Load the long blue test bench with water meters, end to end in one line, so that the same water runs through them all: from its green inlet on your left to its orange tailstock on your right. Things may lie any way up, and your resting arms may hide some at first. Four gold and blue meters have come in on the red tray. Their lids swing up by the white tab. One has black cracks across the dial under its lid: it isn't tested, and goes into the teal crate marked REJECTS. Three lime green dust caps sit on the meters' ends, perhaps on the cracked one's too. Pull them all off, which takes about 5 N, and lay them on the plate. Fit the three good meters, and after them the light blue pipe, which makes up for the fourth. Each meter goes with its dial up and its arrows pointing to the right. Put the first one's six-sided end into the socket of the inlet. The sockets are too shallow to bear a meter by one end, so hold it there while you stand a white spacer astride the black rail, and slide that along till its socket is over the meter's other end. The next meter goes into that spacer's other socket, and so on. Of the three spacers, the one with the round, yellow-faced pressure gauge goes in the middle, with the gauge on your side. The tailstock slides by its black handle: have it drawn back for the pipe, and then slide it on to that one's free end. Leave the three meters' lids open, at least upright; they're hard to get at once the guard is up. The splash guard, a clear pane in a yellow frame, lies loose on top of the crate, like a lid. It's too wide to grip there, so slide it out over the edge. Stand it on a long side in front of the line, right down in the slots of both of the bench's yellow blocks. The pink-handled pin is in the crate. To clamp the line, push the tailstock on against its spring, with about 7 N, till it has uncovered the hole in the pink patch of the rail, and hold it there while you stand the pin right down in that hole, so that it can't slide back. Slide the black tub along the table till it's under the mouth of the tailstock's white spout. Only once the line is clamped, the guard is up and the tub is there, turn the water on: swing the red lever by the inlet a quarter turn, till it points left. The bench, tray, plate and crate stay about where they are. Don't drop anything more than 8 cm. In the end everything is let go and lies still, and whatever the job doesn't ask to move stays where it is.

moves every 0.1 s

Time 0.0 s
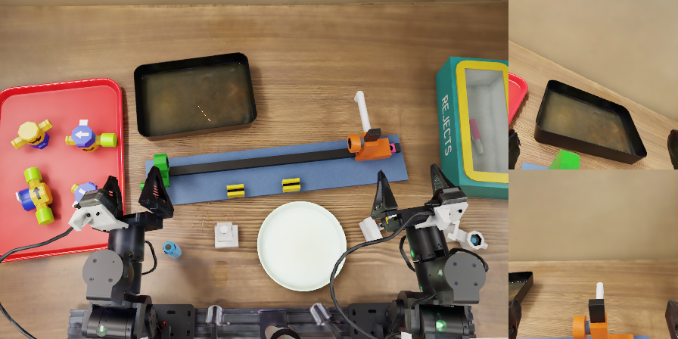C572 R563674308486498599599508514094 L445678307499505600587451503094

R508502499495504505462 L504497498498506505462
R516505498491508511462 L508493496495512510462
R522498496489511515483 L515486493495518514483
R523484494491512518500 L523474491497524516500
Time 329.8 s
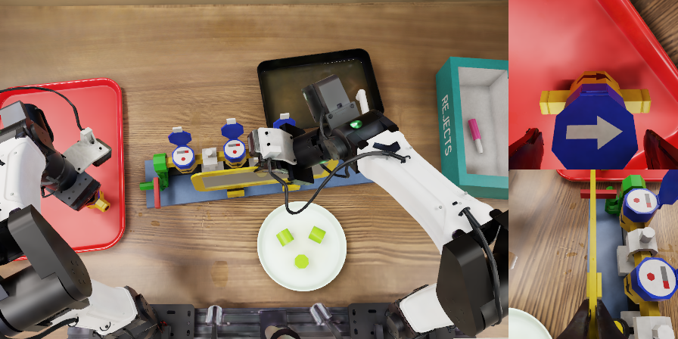C572 R498690312424565492489498599004 L410712307500600500583500444064

R499507500 L502516497496500498500
R499508500 L501515498497500499500
R499508500 L501516499499500500500
R499509500498501497497 L501516499
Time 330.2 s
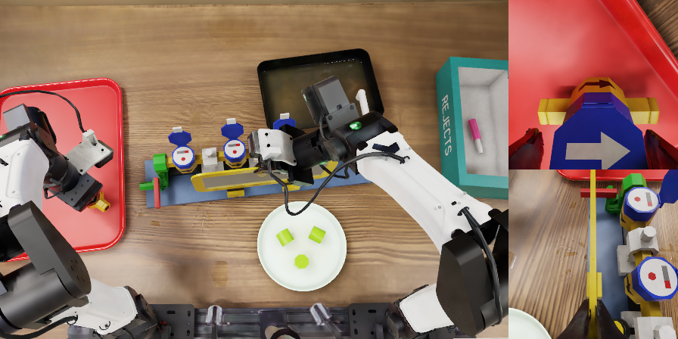C572 R498690311424565492488498599004 L410715307499600501583501444064

R499509501498501497497 L501514498
R499508501 L501511498
R499508501 L501510498
R499508501 L502509497
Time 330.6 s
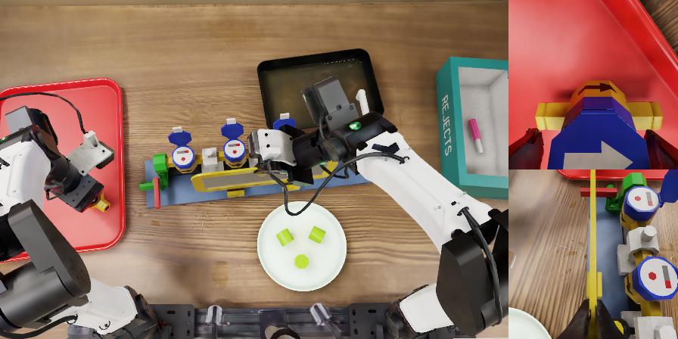C572 R498690311425565493488498599004 L410716307499600502583502444064

R499508501 L502508498
R499508501 L501508498
R500507501 L501508498
R500507501 L501506498
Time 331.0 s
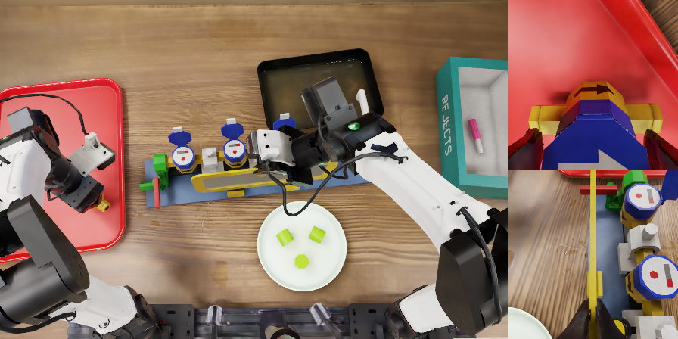C572 R497691311425566492489499599004 L410717307500600500583500444064

R500505501 L501503500
R499503501
hold
hold
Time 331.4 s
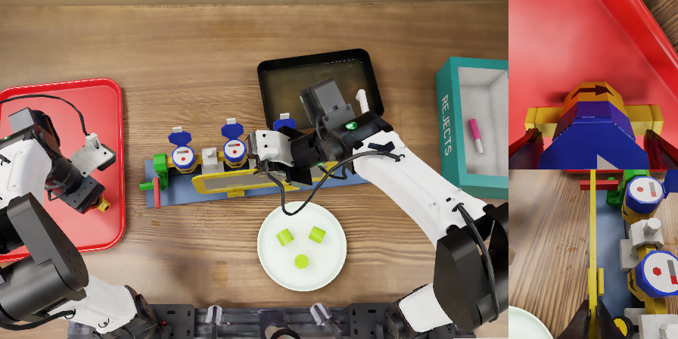C572 R498693311426567492489500599004 L410718307500600499583499444064

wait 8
R500499501
R500501500
R500502500
R500504500
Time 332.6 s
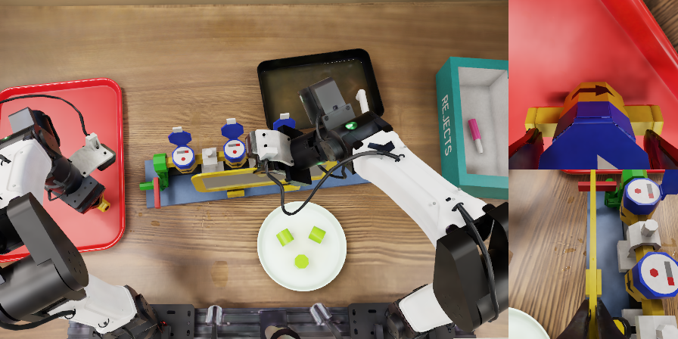C572 R497693312426567493489499599004 L410718307500600499583499444064

R501506499
R501508498
R502509497
R502511496
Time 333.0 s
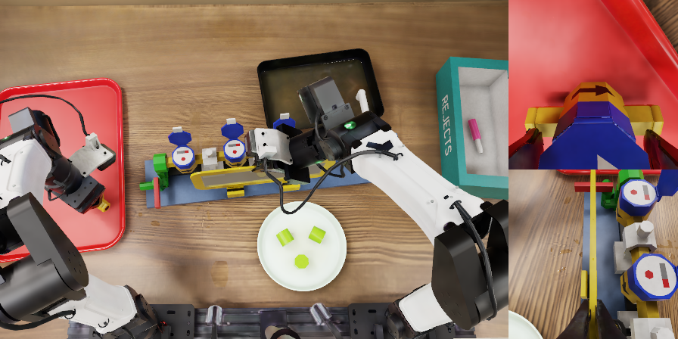C572 R497693313425566494489498599004 L410718307500600499583499444064

R503511495
R504510494
R504509494
R504508494
R504508494
R504509494
R503508494
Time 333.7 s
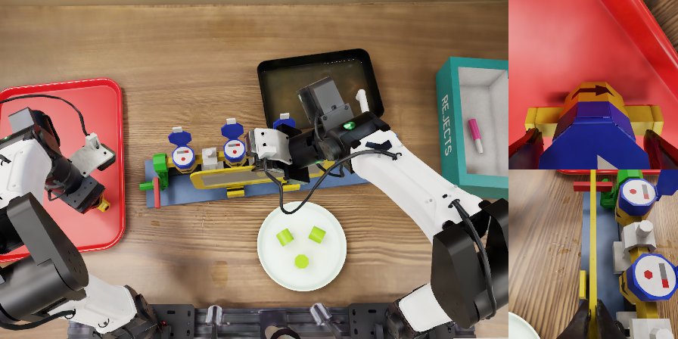C572 R497694313425566494489497599004 L410718307500600499583499444064

R503508494
R504508494
R504507495
R504507495
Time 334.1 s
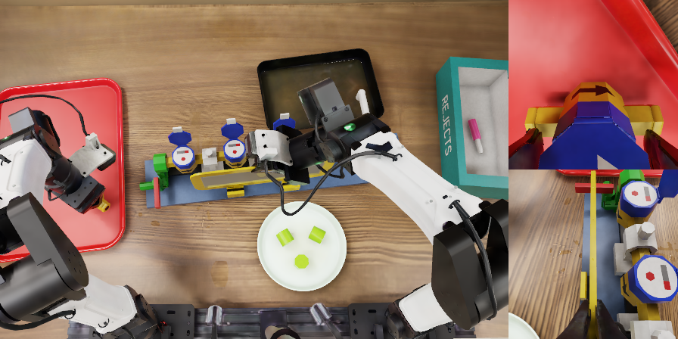C572 R496694313425565494489497599004 L410718307500600499583499444064

R503507497
R503507497
R503507498
R503507498
R503507498
R503507498
R503507498
R503507498
R503507498
R503507498
R503503497499501498497
R503498497500501499497
R504498496
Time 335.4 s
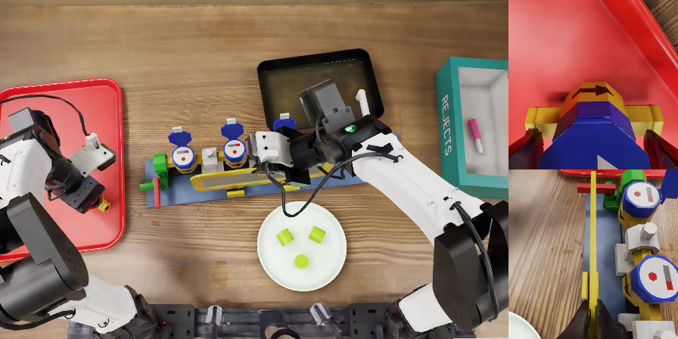C572 R497694312424565493488496599004 L410718307500600499583499444064

R504498496
R503498498
R502498499
R502498500
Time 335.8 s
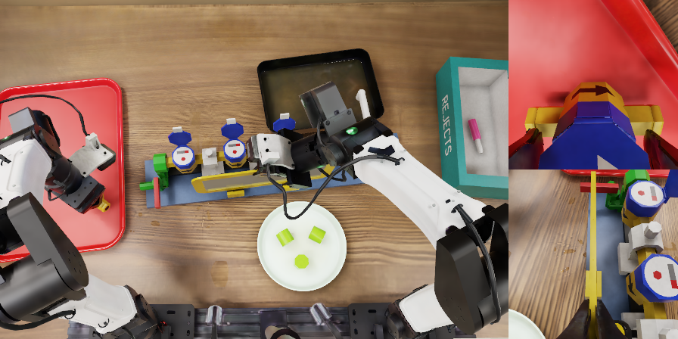C572 R497694311424565493488496599004 L410718307500600499583499444064

R502497500
R502497500
R501495502
R500495502
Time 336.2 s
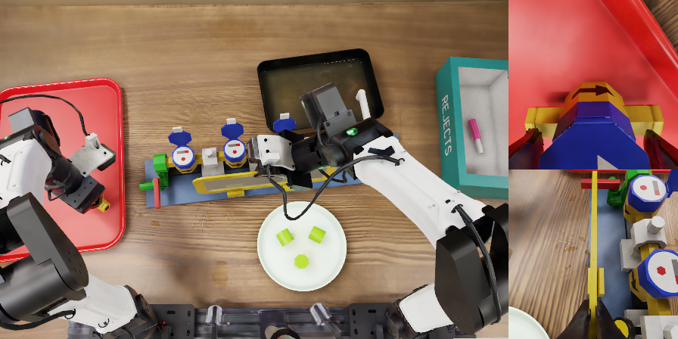C572 R498695311425566493488498599004 L410718307500600499583499444064

R500494502
R499494502
R498493501
R498493501
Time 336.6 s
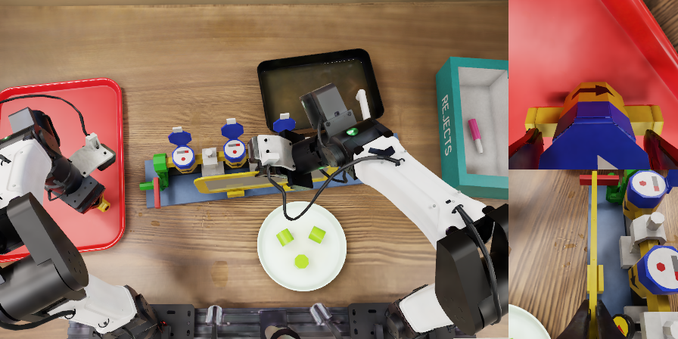C572 R498695311426567494489498599004 L410718307500600499583499444064

R498493501
R498494501
R497494502
R497495502
R497495501
R498499503499500502497
R498503504498500502497
R498504504
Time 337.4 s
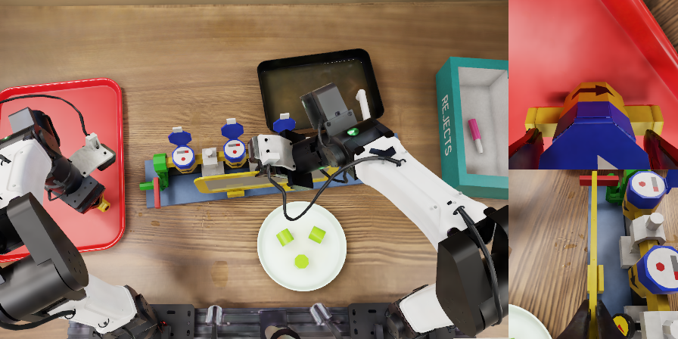C572 R498694311426567494490498599004 L410718307500600499583499444064

R498508502497499502497
R498511502497499501497
R498513502497498501497
R498516502497499501497
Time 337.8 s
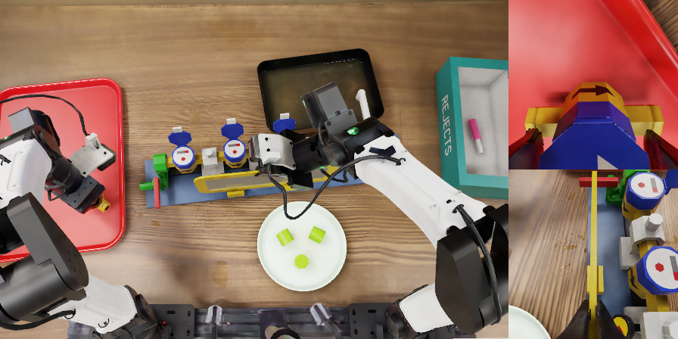C572 R498695311425566493489498599004 L410718307500600499583499444064

R498518502497499501497
R499519501497499500497
R500518500
R501516500
